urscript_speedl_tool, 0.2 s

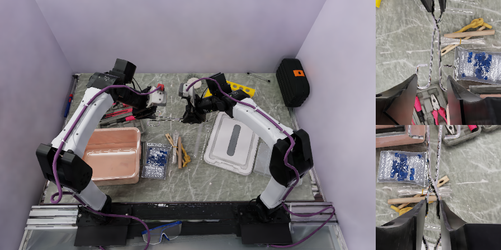R 3 754 488, -85 52 4, 5 1 100, 19. L -108 705 484, 71 70 12, -4 20 -98, 40. Camera 965, 2 86 52, 100 -2 0

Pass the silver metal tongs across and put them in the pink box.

speedl(in_tool([0.001, 0.002, -0.001, 0.01, 0.00, 0.00]), a=5) # right
rq_move(255) # right
speedl(in_tool([0.000, 0.000, 0.000, 0.00, 0.00, 0.00]), a=5) # left
rq_move(141) # left
